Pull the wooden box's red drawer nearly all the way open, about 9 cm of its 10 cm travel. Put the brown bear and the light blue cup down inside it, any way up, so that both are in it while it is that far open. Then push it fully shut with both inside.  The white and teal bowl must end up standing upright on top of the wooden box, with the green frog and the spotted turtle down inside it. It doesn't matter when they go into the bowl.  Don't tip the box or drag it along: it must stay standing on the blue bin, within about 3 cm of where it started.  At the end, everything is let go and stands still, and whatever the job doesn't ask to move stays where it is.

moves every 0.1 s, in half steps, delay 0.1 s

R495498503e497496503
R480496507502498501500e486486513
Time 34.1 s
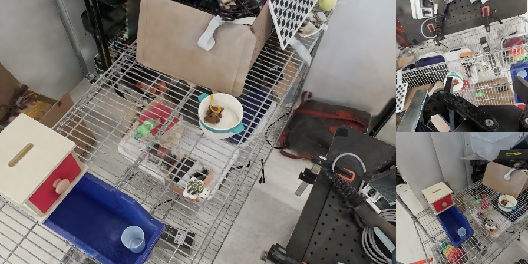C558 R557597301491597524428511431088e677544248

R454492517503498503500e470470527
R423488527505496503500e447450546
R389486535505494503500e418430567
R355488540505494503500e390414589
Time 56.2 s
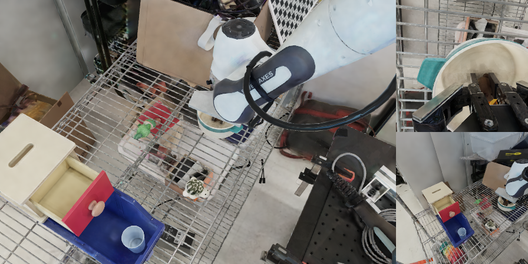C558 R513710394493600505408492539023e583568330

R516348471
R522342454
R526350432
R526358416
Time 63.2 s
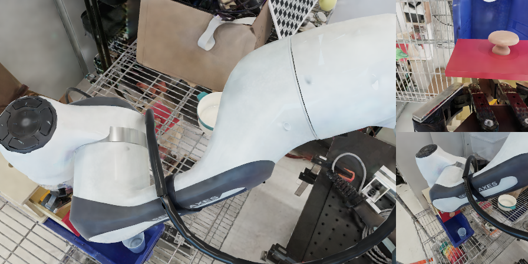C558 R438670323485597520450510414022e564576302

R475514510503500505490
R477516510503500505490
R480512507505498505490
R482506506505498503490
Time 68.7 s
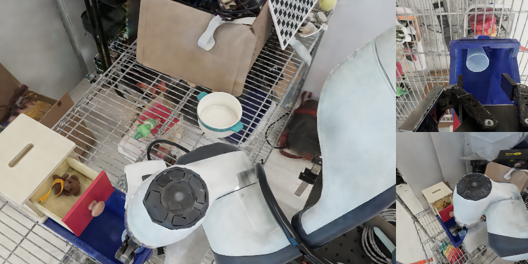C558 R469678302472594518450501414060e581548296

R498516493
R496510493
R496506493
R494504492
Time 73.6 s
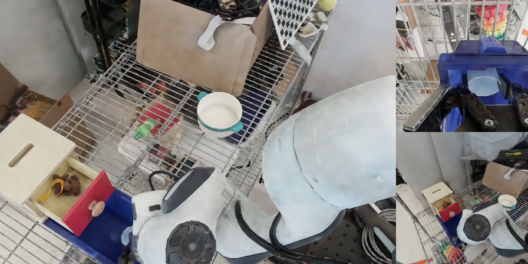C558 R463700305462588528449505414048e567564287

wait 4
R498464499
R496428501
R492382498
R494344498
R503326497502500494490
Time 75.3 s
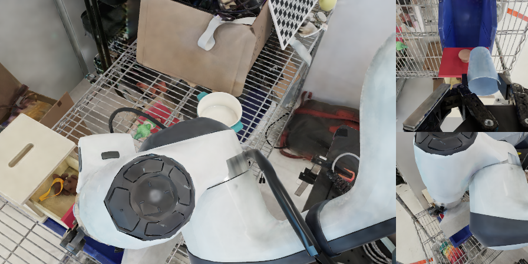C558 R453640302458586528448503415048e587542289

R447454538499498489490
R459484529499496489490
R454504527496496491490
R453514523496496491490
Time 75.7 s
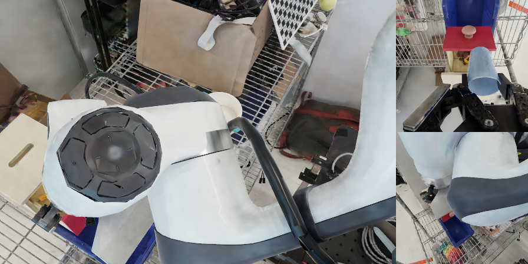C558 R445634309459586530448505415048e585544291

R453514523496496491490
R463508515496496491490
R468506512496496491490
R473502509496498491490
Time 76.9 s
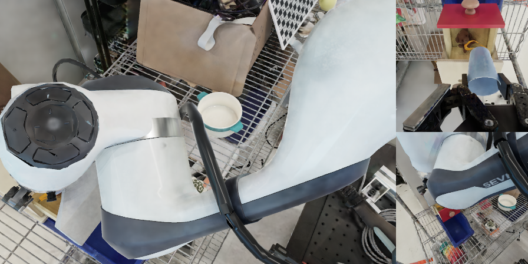C558 R434636315459586530448505415048e577552294

R501500498494498490490
R502498494496498491490
R504498493496496493490
R504500493496496493490
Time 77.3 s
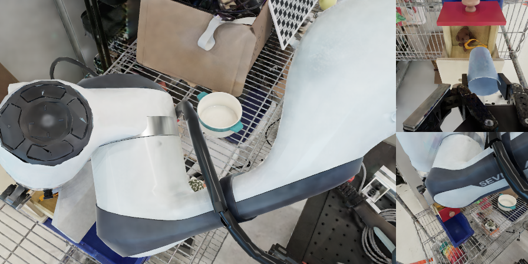C558 R434636315460587530448505415048e576553294

R503500495496496493490
R502500499497498495490
hold
hold
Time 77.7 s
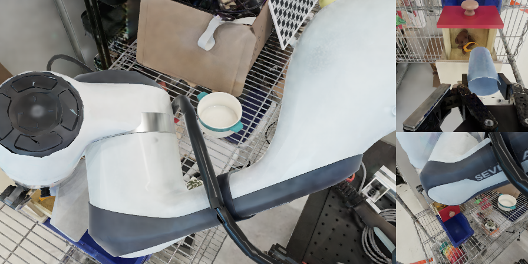C558 R434635315462588528449505414048e576554294

hold
hold
hold
hold
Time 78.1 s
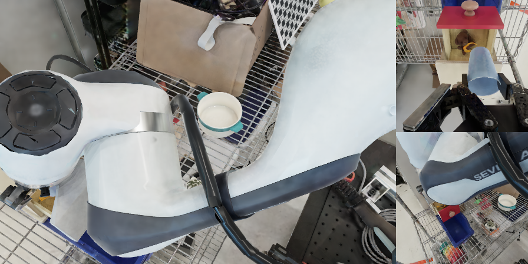C558 R434636315462588528449505414048e575554295

hold
R500520500
R500544500
R500566500
R498580499
R496582501
R497574503503500505490
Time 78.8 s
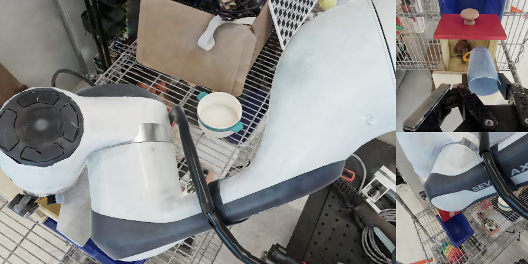C558 R434646314464590526450505414048e573557295

R497556503504500507490
R499544502504500507490
R500534500504502507490
R500528500504502507490
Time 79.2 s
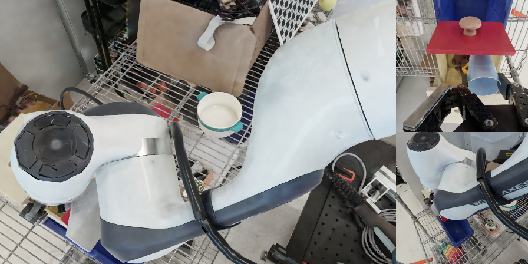C558 R434655315464590525450505413048e570561296

R501526498504502507490
R501518498505502505490
R502516501505502505490
R502514501504500507490
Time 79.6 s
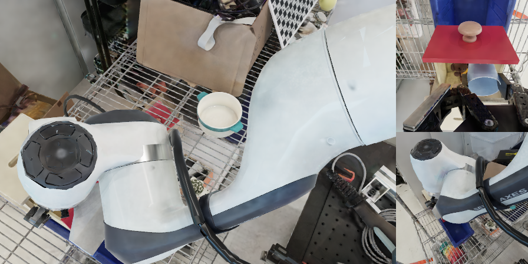C558 R434658314465590526450505414048e569562296

R499516502504500507490
R500520500504500507490
R502518501505502505490
R502512501505502505490
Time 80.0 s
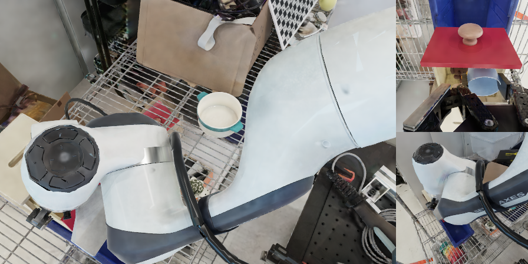C558 R434661315465590525450505413048e569563296

R500506500504502507490
R500500500504500507490
R500498500504500507490
R500500500504500507490
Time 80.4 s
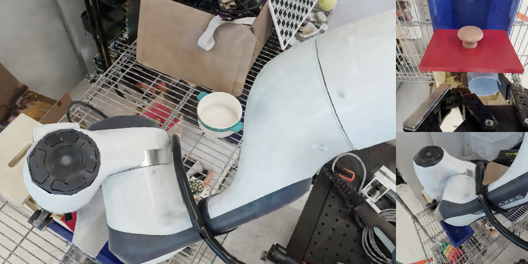C558 R434661315464590526450505413048e569564296

R504502499505502505490
R507500498
R507498498
R506492500
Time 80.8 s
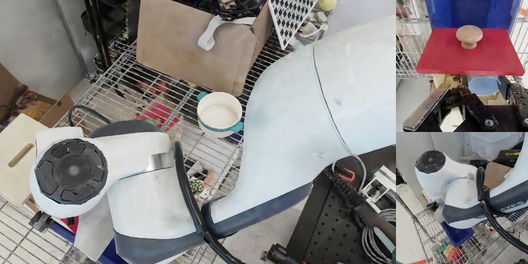C558 R433663314462588528449505414048e568563295

R506490502
R505492503
R506494502
R504498501
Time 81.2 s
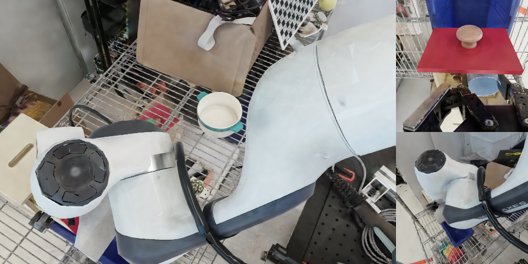C558 R434661315462588528449505414048e569563295

hold
hold
hold
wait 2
R498502499498500499514
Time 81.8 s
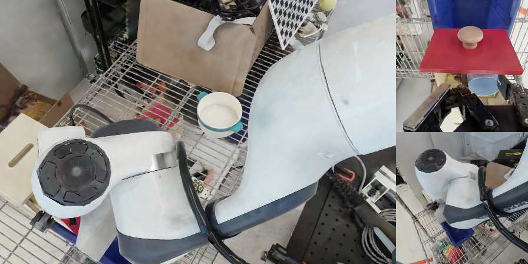C558 R434661315462588528449505414048e569562295

R498502499498500499511
R498502499498500499511
R498502499498500499506
hold
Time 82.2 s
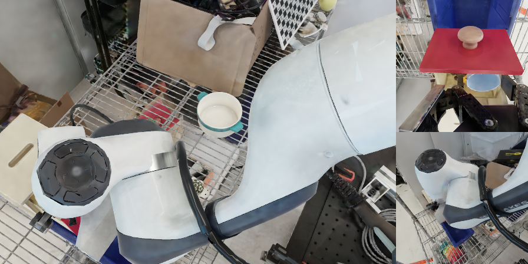C558 R434661315462588528449505414059e569562295

hold
hold
hold
hold
hold
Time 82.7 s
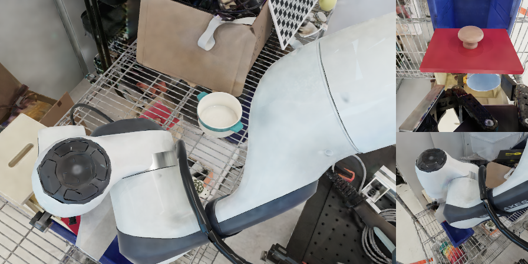C558 R434661315462588528449505414059e570562295

hold
R505472497
R512440495
R534428490
R559424489
R587448484
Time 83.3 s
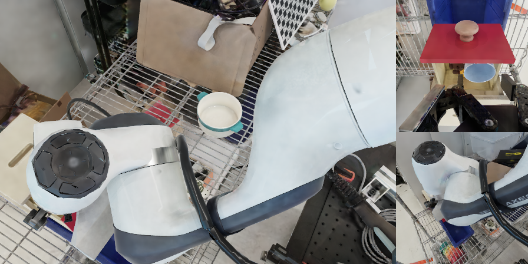C558 R435653313460588527449503414059e573557295

R608472481
R608508483499500496500
R599532485497500497500
R572556492494500498500
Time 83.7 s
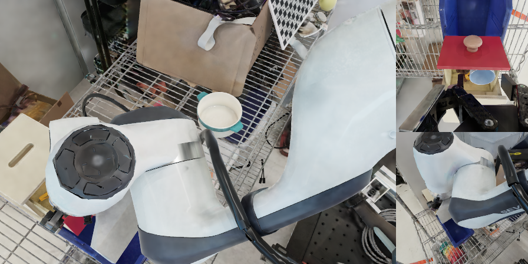C558 R446653310463589526450505414059e578551294

R548572498492500500500
R516574508491502502500
R490572516491502502500
R462552525495502503500
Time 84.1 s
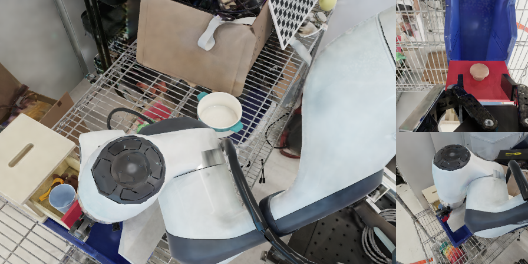C558 R452663310466591523450503414059e578551296

R442532530497500505500
R425514534498500506500
R420506535
R420504535
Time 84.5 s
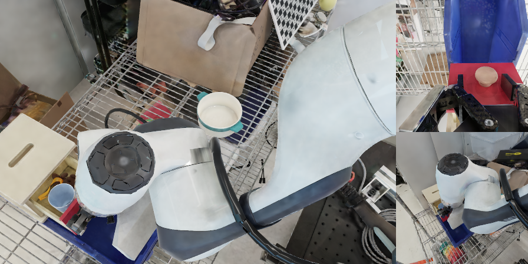C558 R446667315464591522449501414059e574557298

R422506537
R422506537
R422506537
R427506533
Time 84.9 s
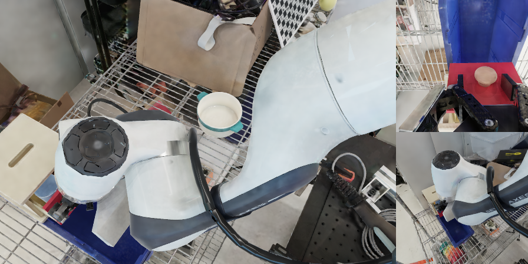C558 R436667320464591522449500414059e569565300

R435506528
R444506525
R449506522
R461506515
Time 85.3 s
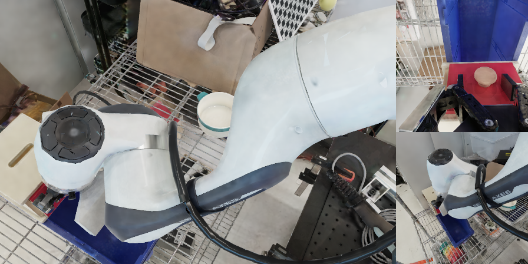C558 R431667324464591522449500414059e566570302

R471504509
R480504505
R484502504
R487500503
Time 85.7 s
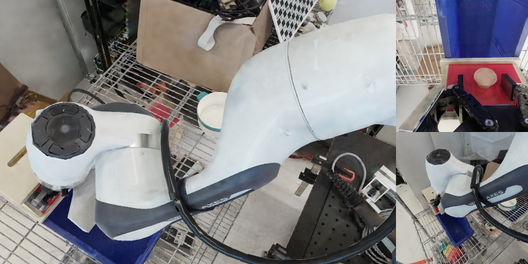C558 R429668324464591522449500414059e565573302

R489500503
R508494492
R528488479
R549476472
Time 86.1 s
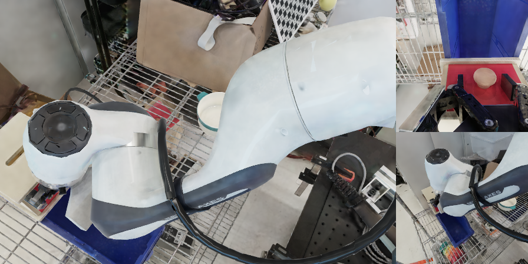C558 R428668324464591521449500414059e565573302

R567468466
R565468474
R574458480500502500505
R582450488502502501505
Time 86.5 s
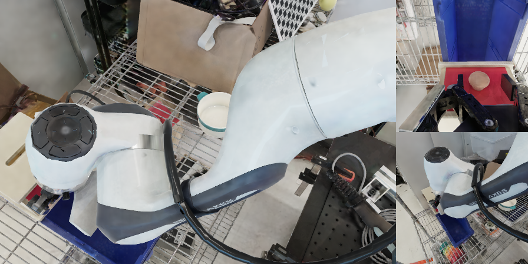C558 R432664321464591521450500413062e568567301

R587444492499502502507
R593442493
R580456494
R568474493
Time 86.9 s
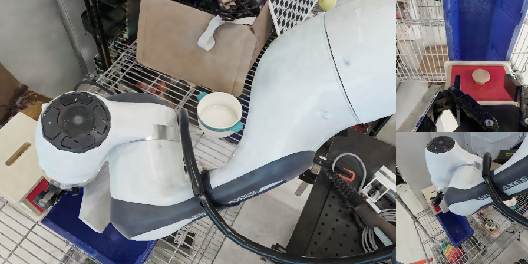C558 R437657321464591521451501413067e572561301

R554488491
R544498489
R538500489
R534498490
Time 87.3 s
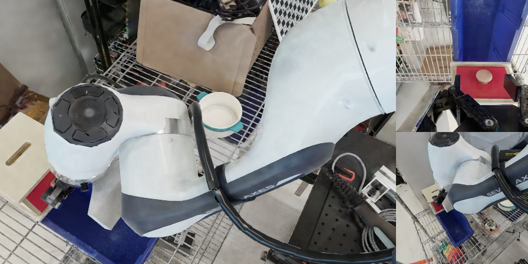C558 R440656321464591521451500413067e575557301

R535500493
R537510493
R534522490
R527530491502500494500
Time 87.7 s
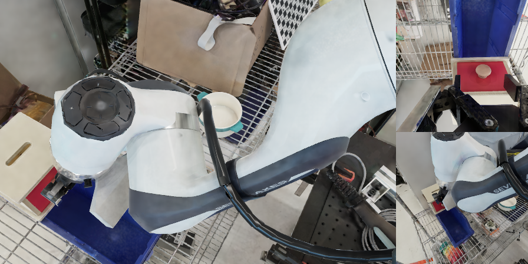C558 R442653321462590521449499414067e577554301

R516528494
R504518499
R497506503
R492500506
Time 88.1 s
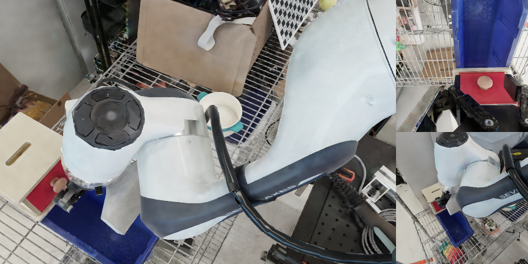C558 R445656320464591521449500414067e578553300

R491498504
R491498502
R492498500
R492498500
